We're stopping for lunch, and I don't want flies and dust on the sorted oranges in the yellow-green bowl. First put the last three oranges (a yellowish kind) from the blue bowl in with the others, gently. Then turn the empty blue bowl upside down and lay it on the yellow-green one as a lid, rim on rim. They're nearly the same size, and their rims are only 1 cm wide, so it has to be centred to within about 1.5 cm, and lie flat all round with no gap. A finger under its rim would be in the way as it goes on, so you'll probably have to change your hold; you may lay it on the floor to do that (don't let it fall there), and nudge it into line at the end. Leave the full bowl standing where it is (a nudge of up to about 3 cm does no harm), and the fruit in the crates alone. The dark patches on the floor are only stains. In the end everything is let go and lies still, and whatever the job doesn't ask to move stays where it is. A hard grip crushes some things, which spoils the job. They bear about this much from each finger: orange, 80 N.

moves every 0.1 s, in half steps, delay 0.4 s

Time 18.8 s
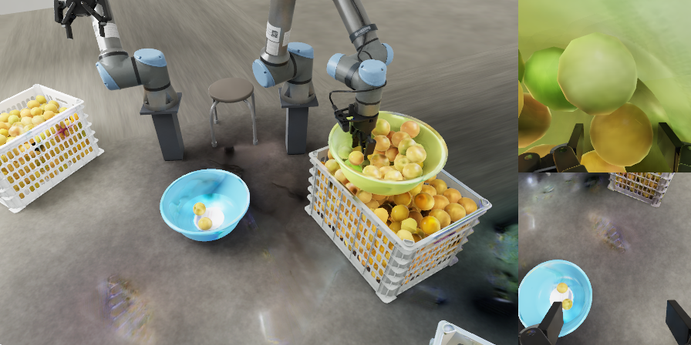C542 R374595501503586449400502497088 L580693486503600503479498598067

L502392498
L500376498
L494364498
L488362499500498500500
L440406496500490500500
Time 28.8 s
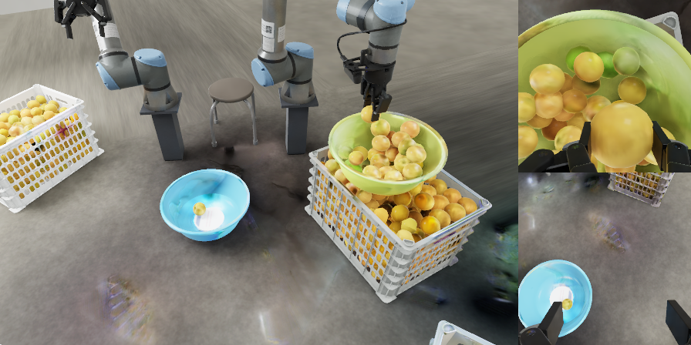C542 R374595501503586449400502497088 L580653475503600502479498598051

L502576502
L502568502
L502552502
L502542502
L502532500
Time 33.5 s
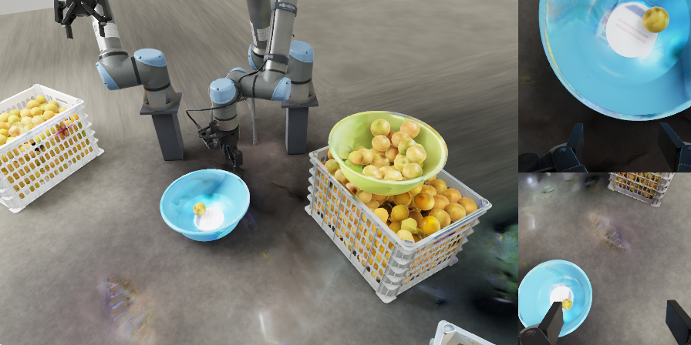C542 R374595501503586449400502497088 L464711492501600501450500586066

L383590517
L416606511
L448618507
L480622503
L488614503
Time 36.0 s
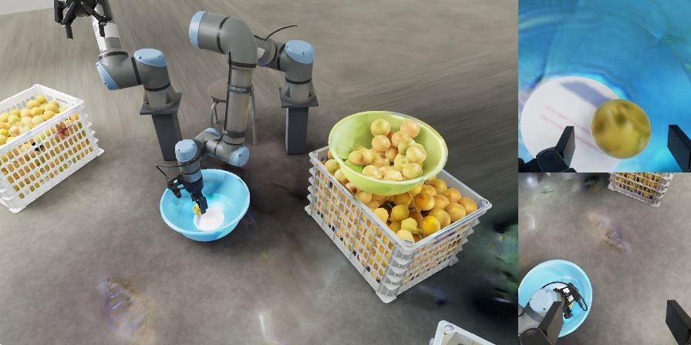C542 R374595501503586449400502497088 L430769497500600500445500584080

hold
hold
hold
L500500500500500500460
L500498500500500500460
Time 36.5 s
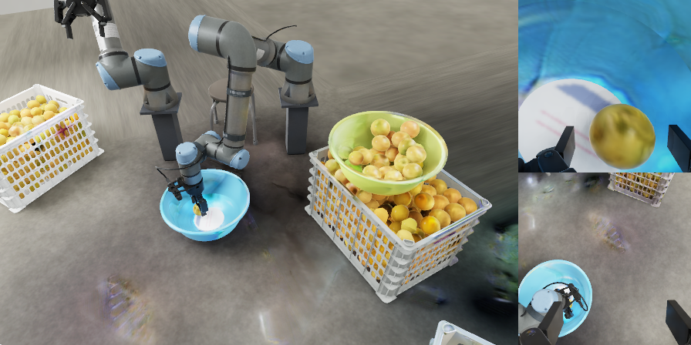C542 R374595501503586449400502497088 L430772497500600500445500584080

L500498500500500500460
L500498500500500500460
L500498500500500500460
L500498500500500500460
L500498500500500500460
L500498500500500500460
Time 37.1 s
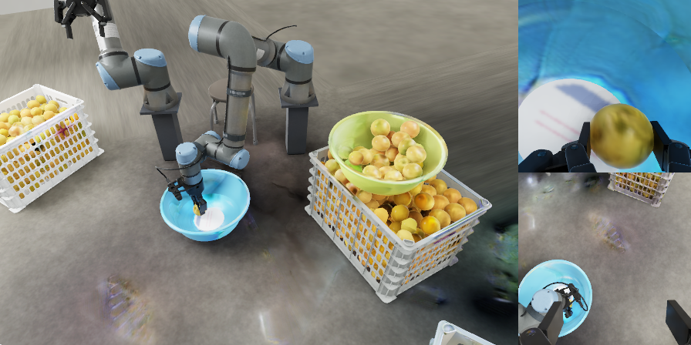C542 R374595501503586449400502497088 L430772497500600500445500584050

L500478500
L500458500
L498418498
L498394498
L500368498
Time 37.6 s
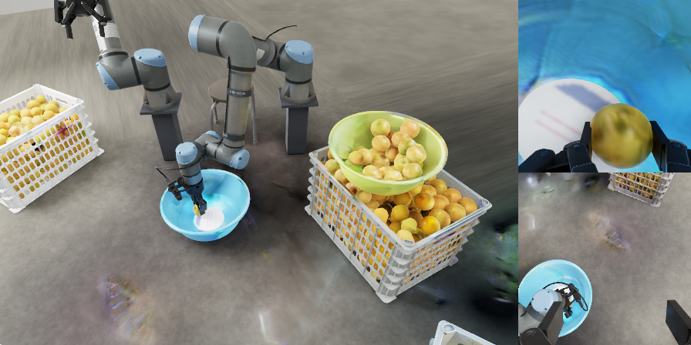C542 R374595501503586449400502497088 L430771497500600501445500584050

L502362500
L514358497
L526360494498502500490
L565378486500506500490
L595396480500508500490
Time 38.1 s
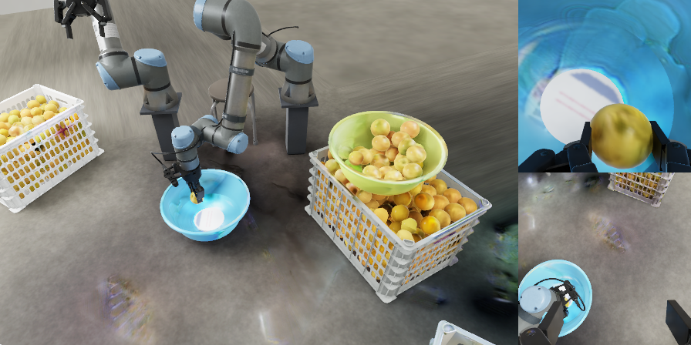C542 R374595501503586449400502497088 L430747497500600501445500584050

L619412477502508500490
L619414477500508500490
L623416477500508500490
L623416477500510500490
L623416477500510500490
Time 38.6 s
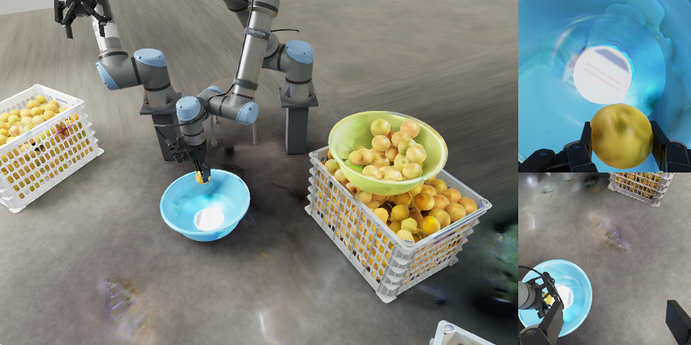C542 R374595501503586449400502497088 L445720494501600501449500586050

L623416475500510500490
L623416475500508500490
L623416477502508500490
L623416477502508498490
L625416477500508498490
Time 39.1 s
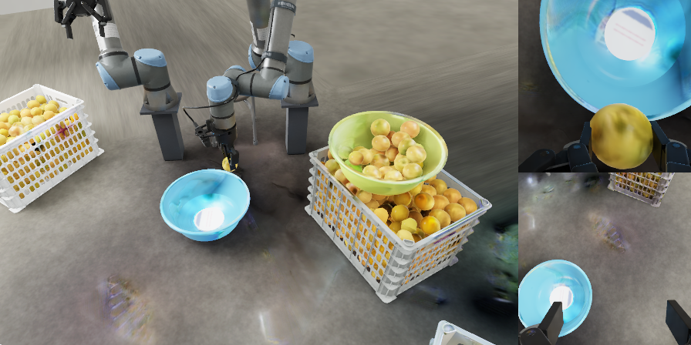C542 R374595501503586449400502497088 L473701489501600501455499589050

L623414473498508500490
L623414475500508500490
L623414473500510500490
L623414475500510500490
L625416475500510500490
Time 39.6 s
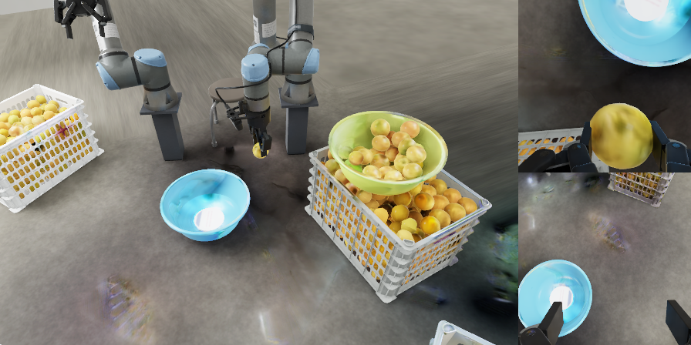C542 R374595501503586449400502497088 L501682484502600502461499592050

L625418475500508500490
L629424472500508498490
L633428472500508498490
L637438472500510500490
L641448472500510500490
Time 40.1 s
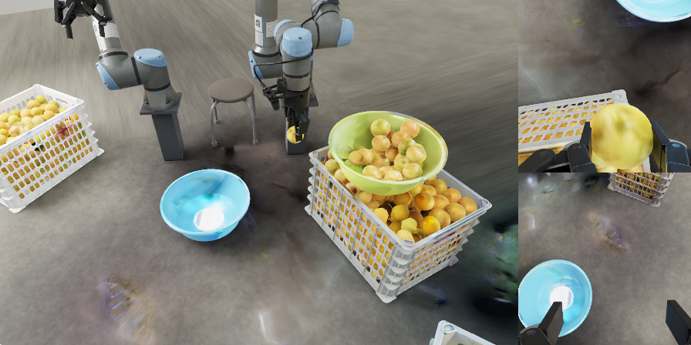C542 R374595501503586449400502497088 L529663478502600503468498595050

L643462472500510500490
L645470471502510500490
L647478471502508500490
L649478471
L629508474
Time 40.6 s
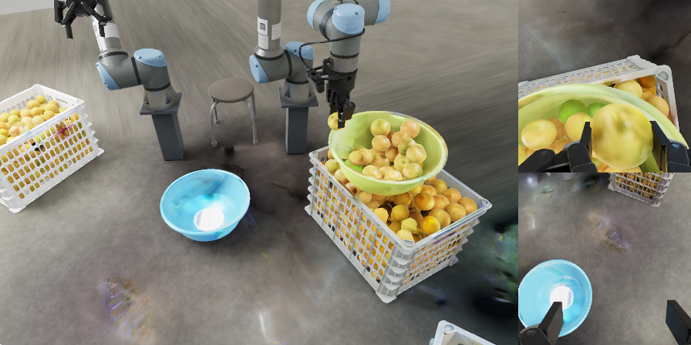C542 R374595501503586449400502497088 L560649472503600502475499597050

L613536477500502500490
L565580484
L535600490
L506606498
L502594500
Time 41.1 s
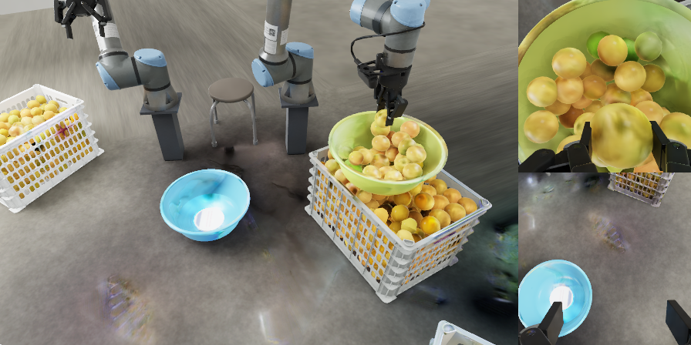C542 R374595501503586449400502497088 L591649466503600503479498598050

L502576500
L502570502
L502554502
L502544502
L502532500
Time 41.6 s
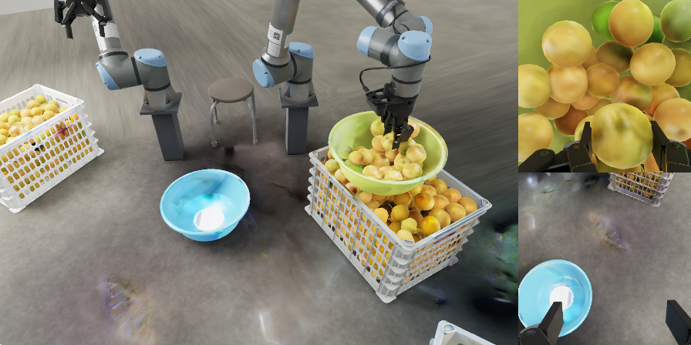C542 R374595501503586449400502497088 L595669465503600503479498598050

L502530500
L500520502
L500510502
hold
hold
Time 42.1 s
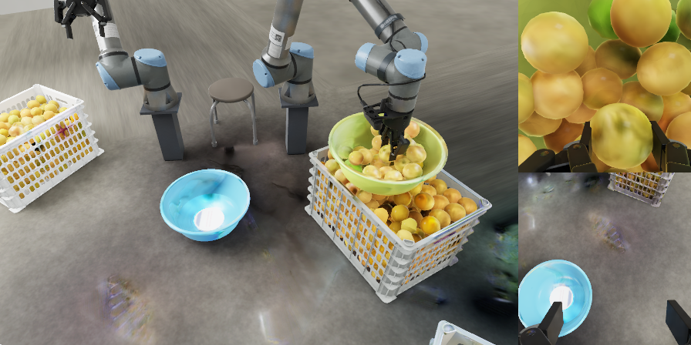C542 R374595501503586449400502497088 L595678465503600503479498598050

hold
R502514494502498498463 L502502500500500500517
R503530490506494494463 L500500500500500500517
R507558480511490489464 L500500498500500500517
R511576475515486485482 L500500500500500500513
R514602465519482481500 L500480500
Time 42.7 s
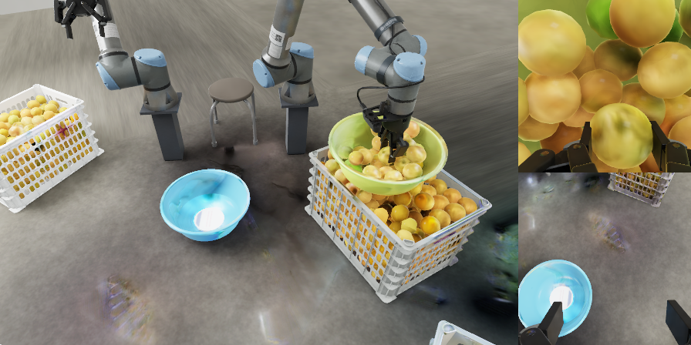C542 R374595501504586449400502497087 L595680466503600503479498598050

R516618459521478477500 L500462500
R515630455523476475500 L500432498
R515630455525476475500 L500416498
R515632455525476475500 L502386500
R515632455525476475500 L504370502
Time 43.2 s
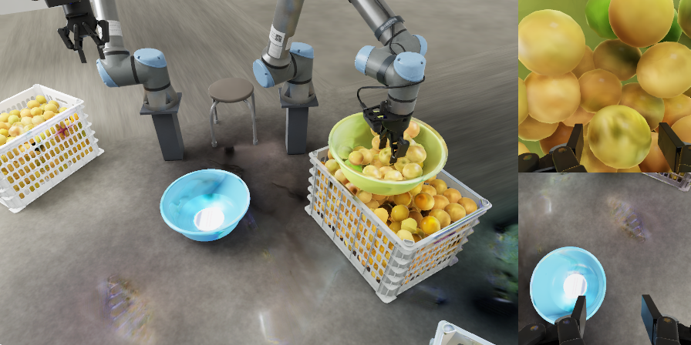C542 R377614495520590461402516486051 L595677466503600503479497598066

R516632457524476473500 L532382528498498500500
R516630457524476473500 L557408555498496500500
R517628455523476475500 L589448587498492500500
R517628455523476475500 L600472598498490500500
R515628455525476475500 L609490610498488500500
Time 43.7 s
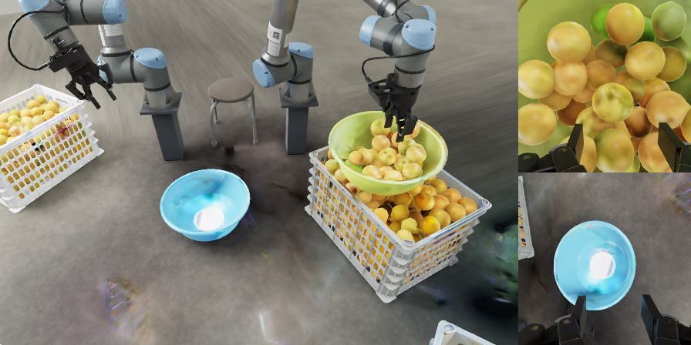C542 R381644485544588485412539473051 L597653467503600503479497598066

R513628453524476473500 L608490608498490500500
R515630455525474475500 L608490608498490500500
R515630455523474475500 L608490608498490502500
R515628455525476475500 L607492608498490502500
R515628455524476473500 L607490608500490502500
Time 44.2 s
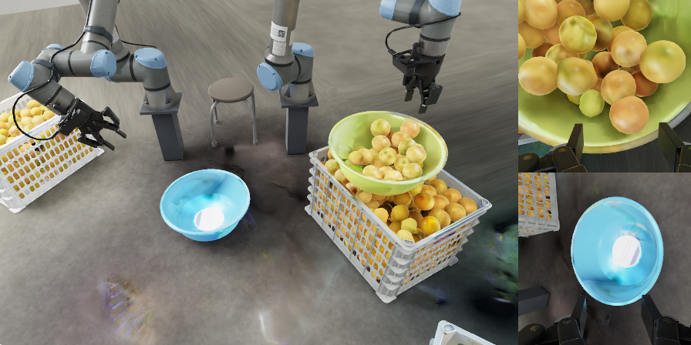C542 R384673474562578512429562467051 L619646489502600502472499596066

R513628455525476475500 L608488608500490500500
R513630455523476475500 L610488608498490500500
R515628455519480479500 L610492608498490500500
R517630455517484481500 L610492606498490502500
R522626465511488487500 L608492608500490502500
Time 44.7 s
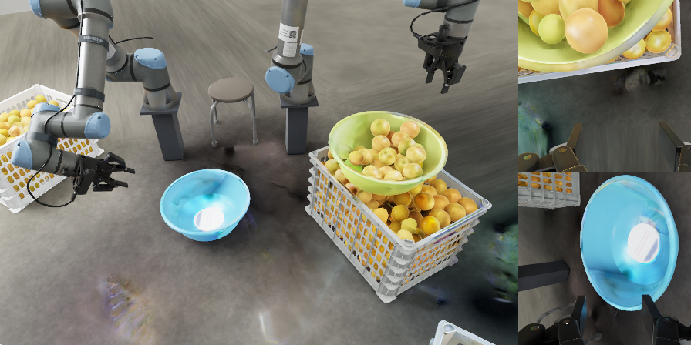C542 R388702464571559538450581469051 L644644513501600502464499593066

R529624474509492489500 L608492608498490500500
R542600504504496496500 L600492600498492500500
R552582525 L593494591
R548554533 L570496568
R536540526 L551496549
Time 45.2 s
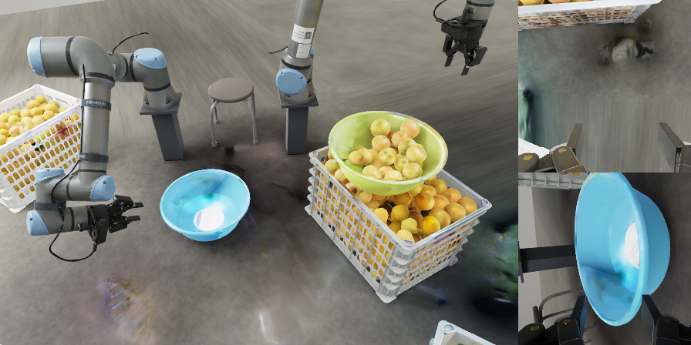C542 R392731455573544553465590474051 L669643538500600501457499590066

R519520515 L525498523
R508510508 L511498509
hold
hold
hold
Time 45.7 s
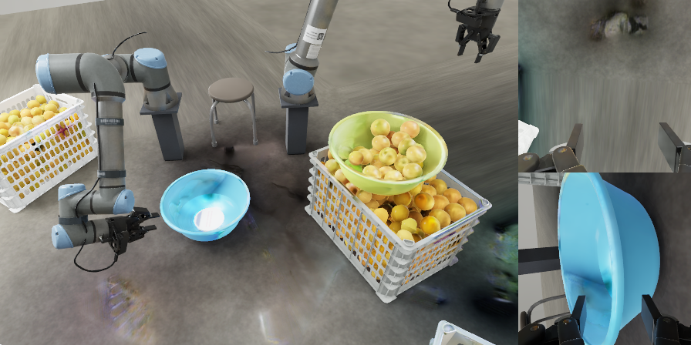C542 R401744460573543554466590474051 L684642553500600500455500589066

hold
R511510509502500500490
R521520517502500500490
R529524524500498498490
R529522522
R527518520
R523516519
R515510513
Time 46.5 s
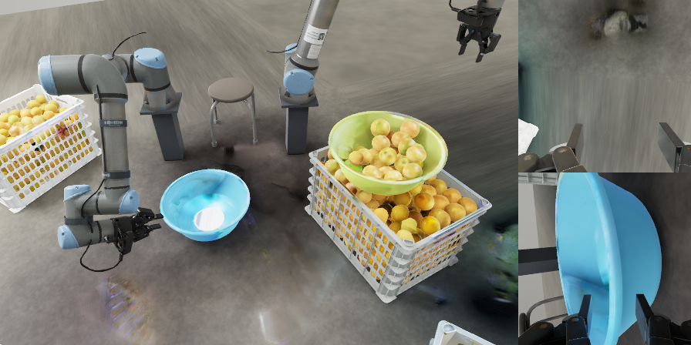C542 R404746462573542554466591475041 L684642553500600500455500589066

R506504508
hold
hold
hold
hold
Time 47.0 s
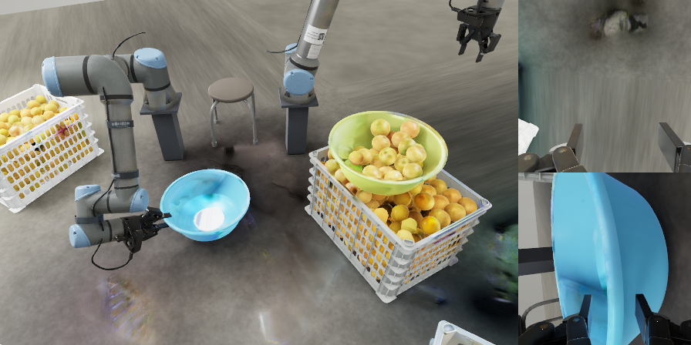C542 R408749466572542555467591474040 L684642553500600500455500589066

R500500500500500500461
R500500500500500500461
R500500500500500500462
R500500500500500500480
R500500500500500500486
R500500500500500500486
R500500500500500500486
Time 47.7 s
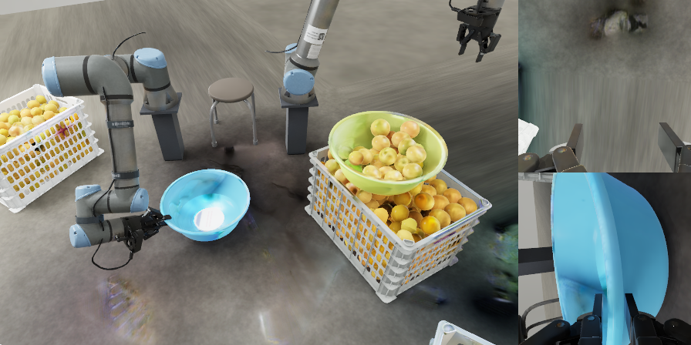C542 R408749466572542555467591474015 L684642553500600500455500589066

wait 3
R500480500
R500460500
R504432500500500502490
R508418500498498504490
R530402502491488511490
R548396503485480515490
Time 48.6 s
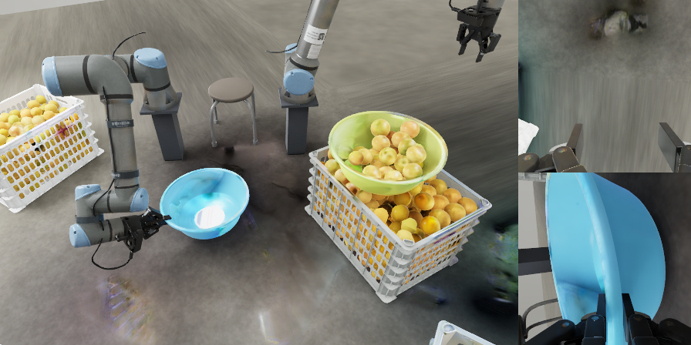C542 R408746466572542555467591474015 L684642553500600500455500589066

R568390504477472519490
R572390502475470521490
R578388503473466524490
R578388503473466522490
R580388503471466520490
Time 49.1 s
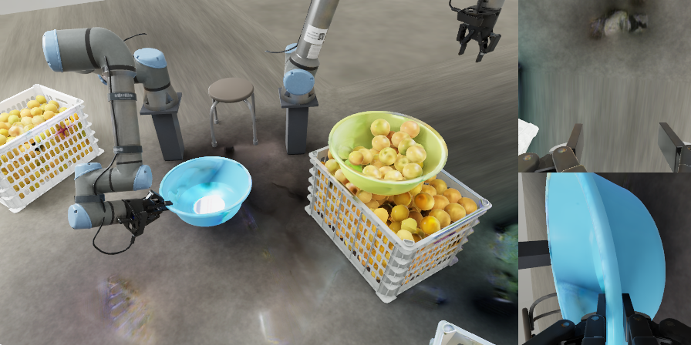C542 R416725466563552558462585464015 L684642553500600500455500589066

R580388503471468520490
R580386503469468518490
R578386501469468516490
R578384501467466514490
R580386501467468512490
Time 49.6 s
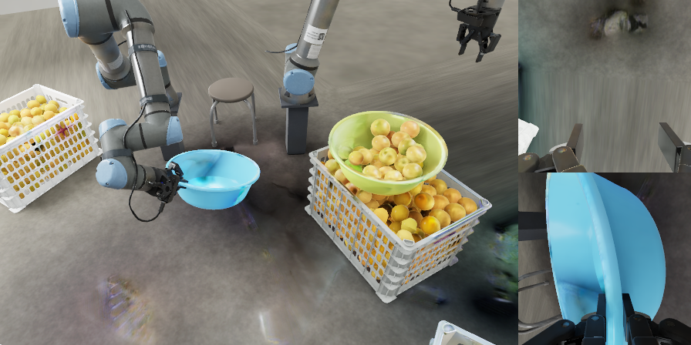C542 R434700467536574557463568436015 L684642553500600500455500589066

R580384501465468510490
R580386499466468508490
R580384499464466506490
R582384499464466504490
R582384501464468502490
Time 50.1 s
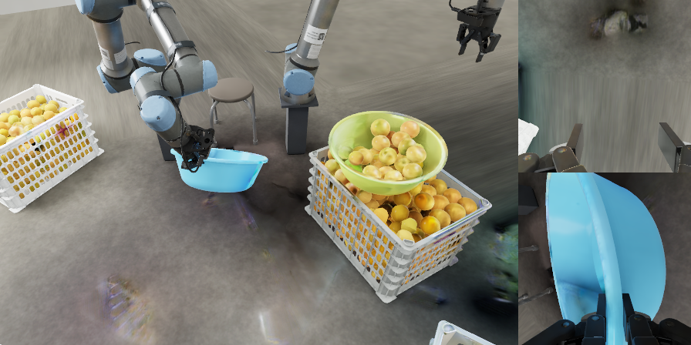C542 R452675468514589542476545414015 L684642553500600500455500589066

R582384501464468502490
R582384501464468498490
R582382501464466496490
R582382499464466494490
R584382499464468494490
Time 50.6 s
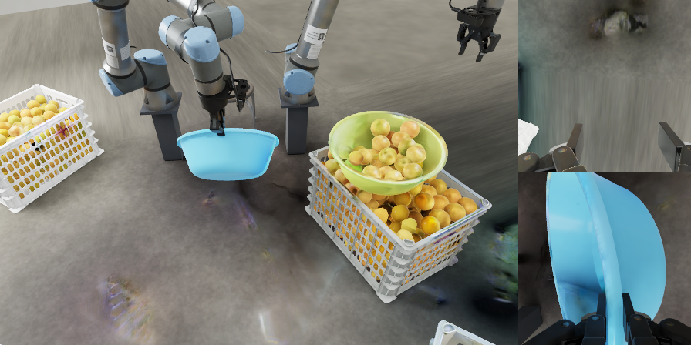C542 R471649468502598518499518402015 L684642553500600500455500589066

R584384499465468492490
R584382501465468488490
R584382501465466486490
R584382501465468484490
R584388501467468484490
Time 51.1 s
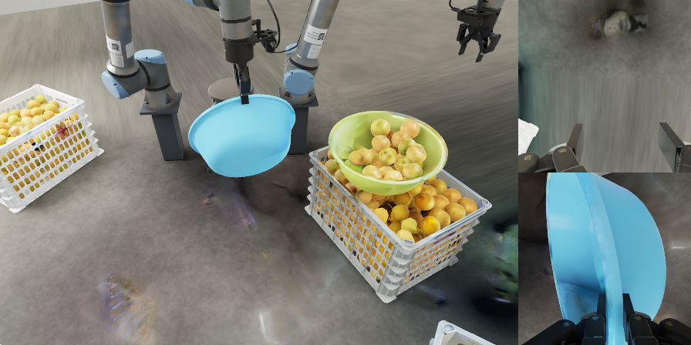C542 R490623468505599491525490404015 L684642553500600500455500589066

R582392501469468482490
R582400503469468480490
R584404501469468480490
R584416503471468478490
R584424501473468478490
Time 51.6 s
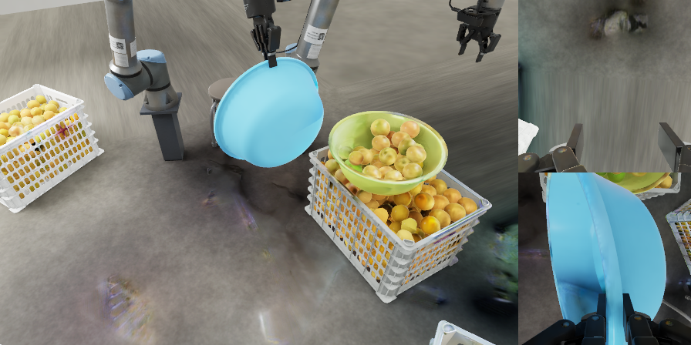C542 R509598469522592469545462419015 L684642553500600500455500589066

R584450503474468473490
R584466503474468473490
R584494505476468471490
R584508505478468471490
R584532505480468471490
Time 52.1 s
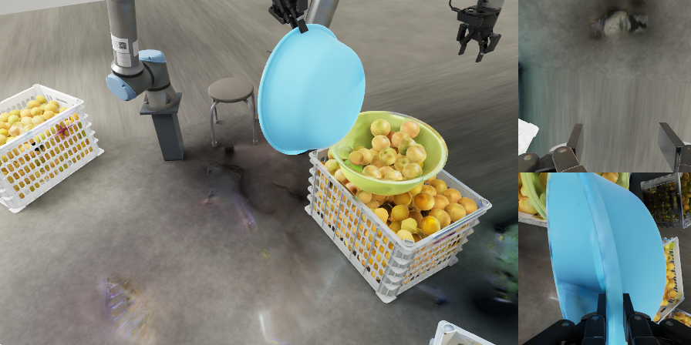C542 R528579469547578458553437444015 L684642553500600500455500589066

R582542503482470469490
R582554503484470469490
R582560503484470467490
R582564503486468467490
R580566501486468467490
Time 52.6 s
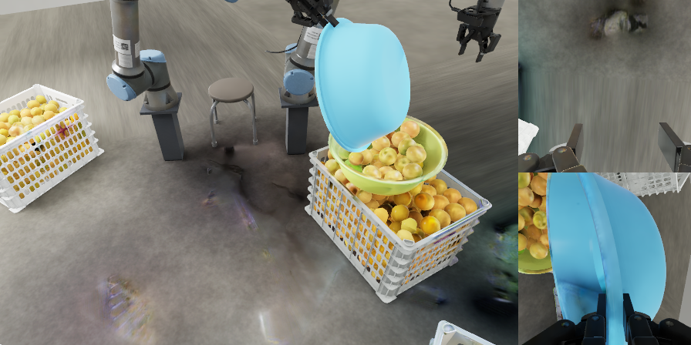C542 R548582471573556462547417469015 L684642553500600500455500589066

R574562502490472469490
R566554502490476471490
R550542501493480478490
R540534500493484482490
R520516499496492492490
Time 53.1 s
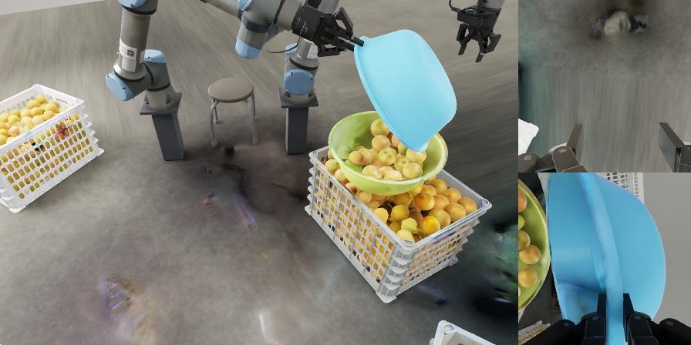C542 R566596472593531478529405488015 L684642553500600500455500589066

R508508498
R498498496
R498496498
R498496498
R498496498
